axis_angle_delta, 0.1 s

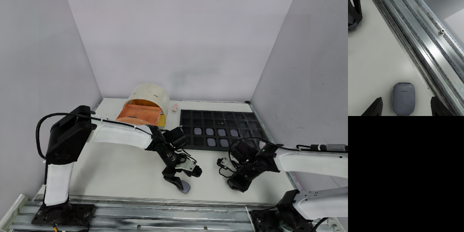R 141 -268 21, 11 12 -99, -76 65 0, 45. L 120 -45 72, -35 -52 -78, -85 52 4, 64. Camera -174 2 672, 75 1 -66, 2 -100 2

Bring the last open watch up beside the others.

right position: 0.4 1.0 1.8; rotation: 0.54 -0.71 -0.46 0.5; gripper: 3.9
left position: 1.6 1.0 4.7; rotation: -0.28 -0.18 0.94 3.7; gripper: 6.5
